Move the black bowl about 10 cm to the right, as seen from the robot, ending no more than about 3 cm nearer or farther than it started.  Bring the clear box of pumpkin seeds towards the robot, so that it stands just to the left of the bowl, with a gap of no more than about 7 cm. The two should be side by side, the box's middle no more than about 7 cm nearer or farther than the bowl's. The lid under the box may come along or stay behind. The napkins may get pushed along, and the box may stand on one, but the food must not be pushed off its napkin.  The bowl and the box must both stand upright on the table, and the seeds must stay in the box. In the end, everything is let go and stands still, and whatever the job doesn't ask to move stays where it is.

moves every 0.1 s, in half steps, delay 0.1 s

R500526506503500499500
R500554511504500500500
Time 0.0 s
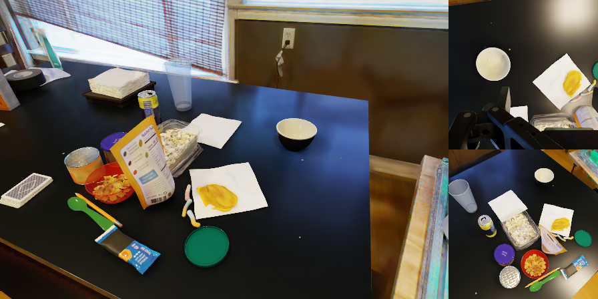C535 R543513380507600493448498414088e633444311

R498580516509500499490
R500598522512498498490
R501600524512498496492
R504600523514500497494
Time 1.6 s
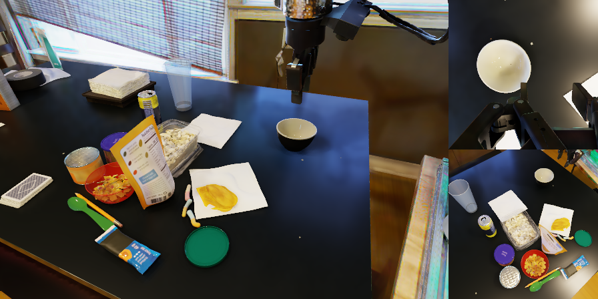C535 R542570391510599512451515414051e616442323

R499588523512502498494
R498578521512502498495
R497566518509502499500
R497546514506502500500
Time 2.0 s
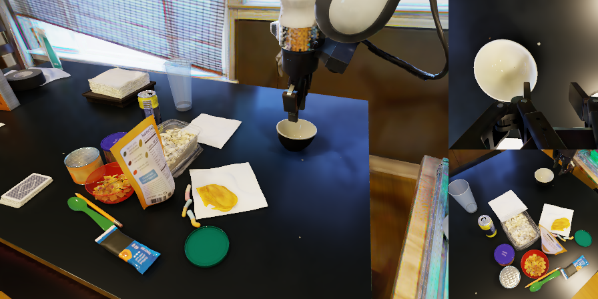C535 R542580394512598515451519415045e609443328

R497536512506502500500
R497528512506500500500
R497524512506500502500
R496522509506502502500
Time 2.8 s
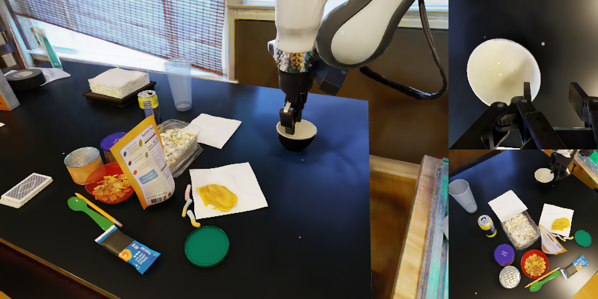C535 R542589395512598518451522415045e603445334

R497512507
R498506506
R497502507
R497500507
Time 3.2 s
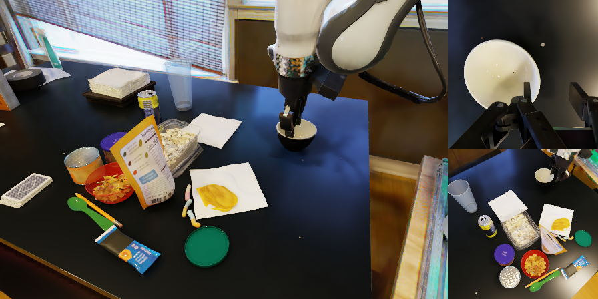C535 R542590395512598518451522415045e602445335

R497500507
R498500506
hold
hold
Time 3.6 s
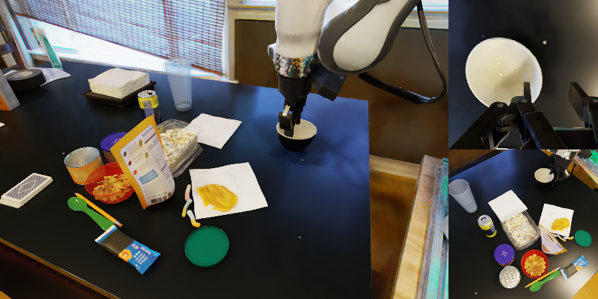C535 R542590396511597519451522416045e602445335

hold
hold
R503522510
R503544520
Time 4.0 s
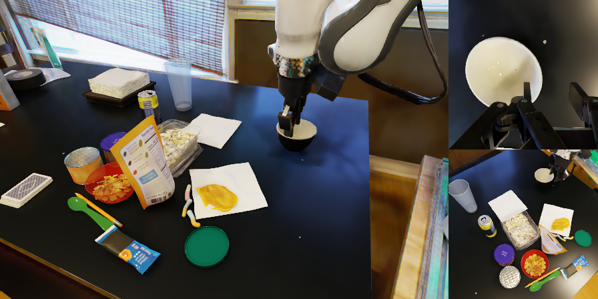C535 R542591396511597520451523416045e600446337

R506562524
R507572526
R504566523
R503556520
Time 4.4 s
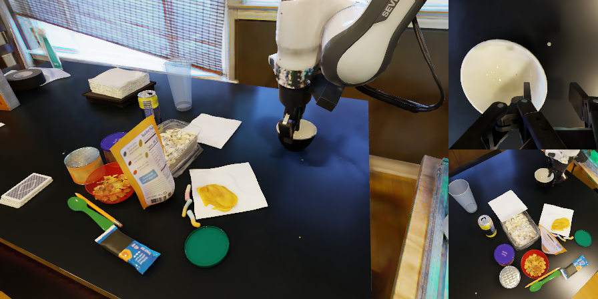C535 R543599398511598519451522416045e597448342

R500542517
R500530517
R499516514
R499508513
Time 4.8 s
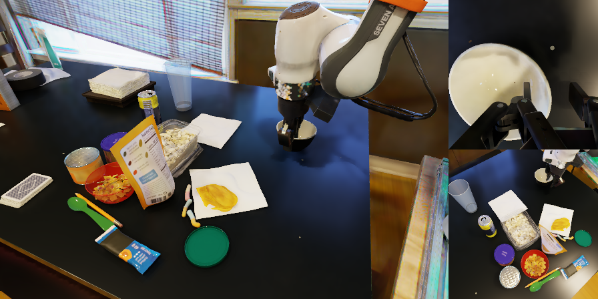C535 R543605400511598519451522416045e593451347

R501502509
R501498509
R502498507503500499460
R502498507503500499460
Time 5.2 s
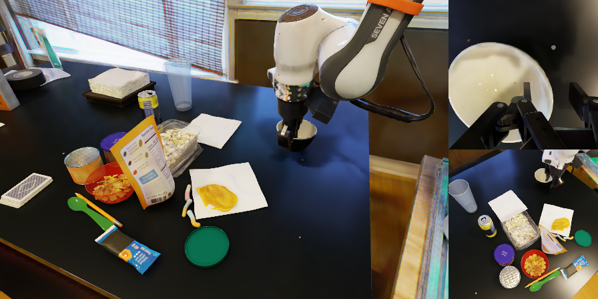C535 R543605400511598519451522416037e592451347

R500498504503500499460
R499498502501500498468
R498498499501500498478
R498500499501500498488
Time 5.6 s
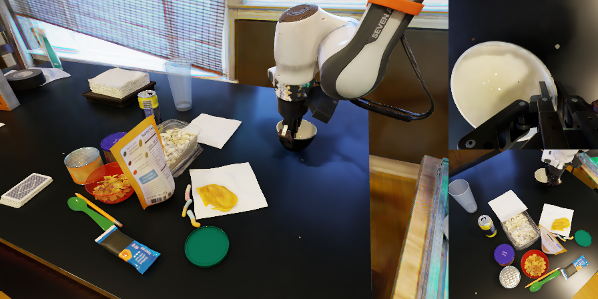C535 R543605401511597520451523416006e592451347

R501502496501500498494
R501502496499500497494
R503502497498500499494
R503502497
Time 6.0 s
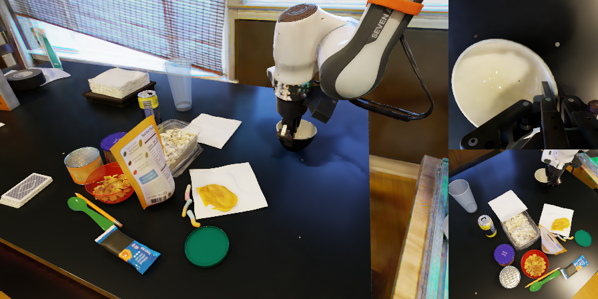C535 R543605401511597520451523416006e592451347

R503502497
R503502497
R503502497
R503488497
R503476497
R503460497
R503444499
R503444503
R504450506
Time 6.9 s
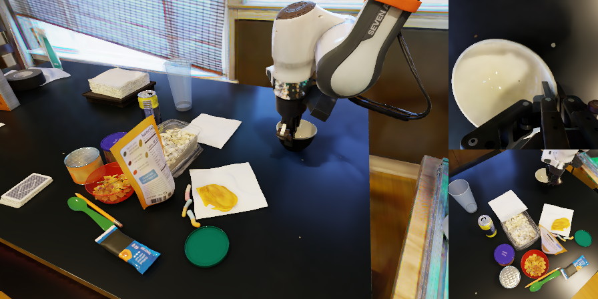C535 R542603400512597519450522416006e593450346

R507460505
R510470502
R511476500
R509478499
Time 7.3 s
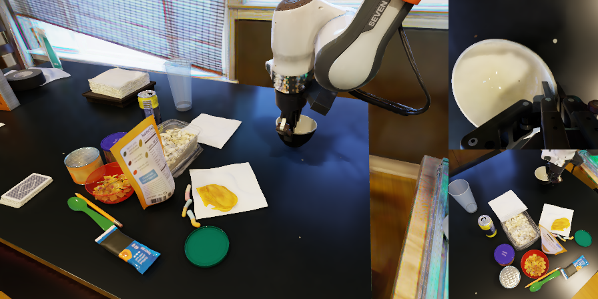C535 R542600401512597519450522416006e595449344

R506484500
R503490499
R500496500
hold
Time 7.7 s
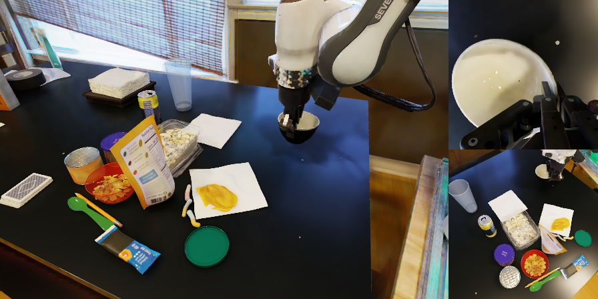C535 R544597401511597519451523416006e597448342

R497504501
R497504501
R497504501
R497504501
R497504501
R497504501
R497504501
R497504501
R509504525
R520504549
R531502574
R536502594
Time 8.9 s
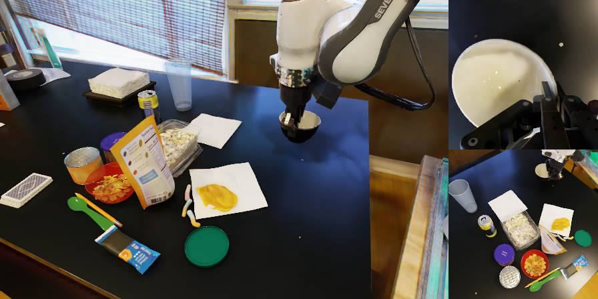C535 R546598404512597519451522416006e597448343

R533504592
R525512583
R516518569
R510522558
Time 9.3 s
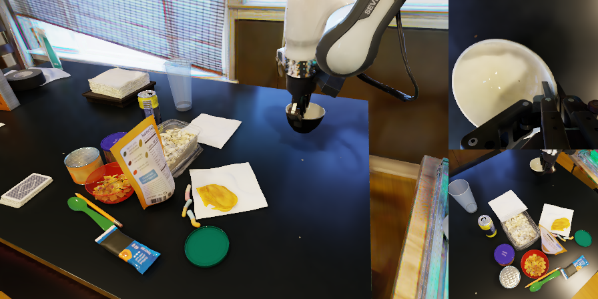C535 R553598417514597518450523416006e597450348

R504522549
R499518536
R495518528
R493520523503498503494
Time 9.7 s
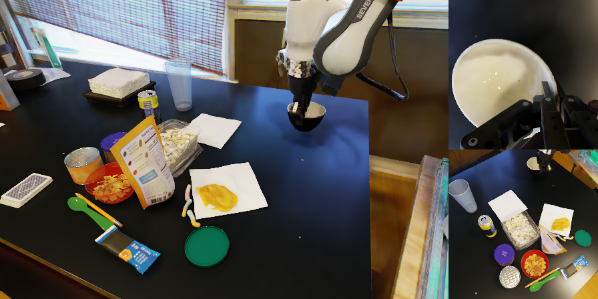C535 R554600420514597518450523416006e596451351

R492522520505498504494
R493524519505498504494
R495524519505498504494
R495524519505498504494
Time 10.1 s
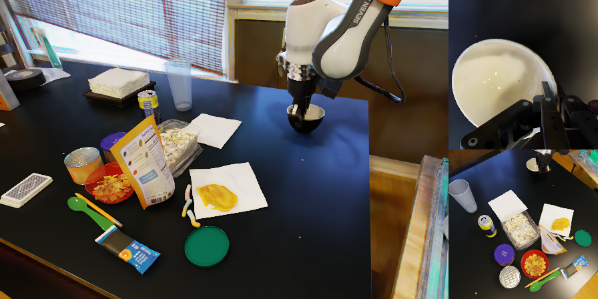C535 R555603421514598517450522416006e595452353

R493518519505496504494
R493512519505496504494
R493506519506496502494
R493504517506496502494
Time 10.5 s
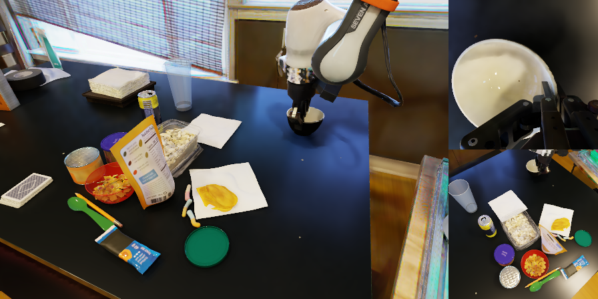C535 R555605422513598517450522416006e594453355

R494504515506496502494
R494504515506496502494
R496504511
R495502507
